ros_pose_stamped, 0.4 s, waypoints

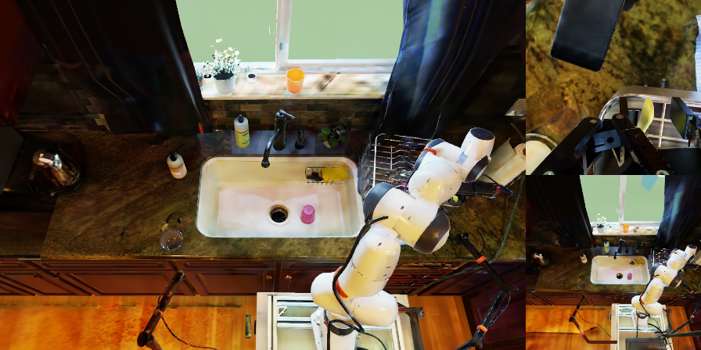R 417 -452 177, -19 -15 -97, 7 98 -16, 45. Camera -236 257 1456, 50 2 -87, 4 -100 -1
pose: {position: {x: 0.4168, y: -0.4518, z: 0.1772}, orientation: {x: -0.043, y: -0.992, z: 0.078, w: 0.090}}
gripper: {position: 0.0450}

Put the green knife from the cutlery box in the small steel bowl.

pose: {position: {x: 0.4173, y: -0.4528, z: 0.1757}, orientation: {x: -0.042, y: -0.992, z: 0.079, w: 0.094}}
gripper: {position: 0.0408}
